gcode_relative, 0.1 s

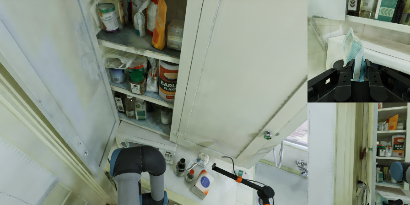R 604 -47 274, 94 -30 -15, -27 -95 17, 20. Camera 119 20 1332, 61 -27 -75, -41 -91 0

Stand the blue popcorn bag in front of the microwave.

G91 G1 X-3.9 Y-3.4 Z-31.0 A0.0 B0.0 C2.2 S0.1
